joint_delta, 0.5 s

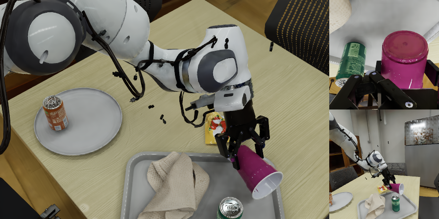R joints 24 51 -39 -96 -3 129 106, 615 -204 120, -22 -50 -84, 93 -37 -2, 66. Camera 53 -414 977, 49 42 -76, 65 -76 0

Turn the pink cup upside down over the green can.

R361307590395661541290499
